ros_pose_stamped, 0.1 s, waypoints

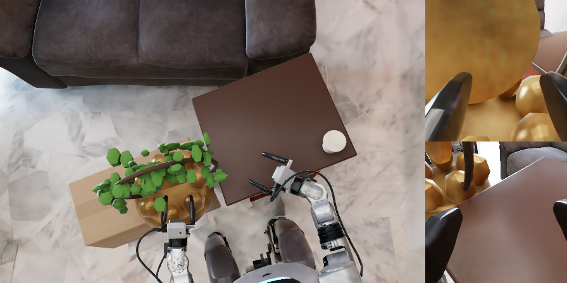R 313 -78 824, 71 68 -21, 70 -71 9, 78. L 296 164 830, 96 -27 -2, -27 -95 -14, 59. Camera 135 14 1859, 27 1 -96, -29 -95 -9
right_pose: {position: {x: 0.3131, y: -0.0783, z: 0.8239}, orientation: {x: -0.707, y: -0.321, z: -0.594, w: 0.210}}
right_gripper: {position: 0.0775}
left_pose: {position: {x: 0.2964, y: 0.1642, z: 0.8305}, orientation: {x: 0.700, y: -0.144, z: 0.698, w: 0.047}}
left_gripper: {position: 0.0591}

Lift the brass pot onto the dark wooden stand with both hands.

right_pose: {position: {x: 0.3154, y: -0.0669, z: 0.8208}, orientation: {x: -0.708, y: -0.319, z: -0.588, w: 0.225}}
right_gripper: {position: 0.0723}
left_pose: {position: {x: 0.2967, y: 0.1893, z: 0.8271}, orientation: {x: 0.706, y: -0.131, z: 0.694, w: 0.050}}
left_gripper: {position: 0.0597}
